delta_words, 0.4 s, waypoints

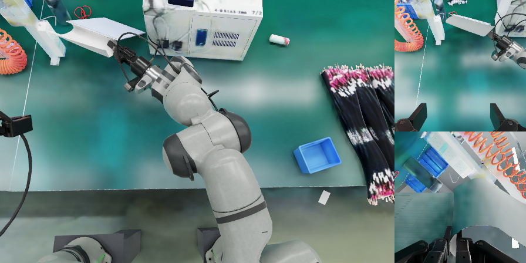R -261 863 603, -81 -23 54, -26 -69 -68, 11. L -366 546 181, -1 86 50, 100 0 3, 88. Camera 1047, 8 96 29, 100 -8 0

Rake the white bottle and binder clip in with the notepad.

R right 23 down 1 near 60 ccw 7 close 11
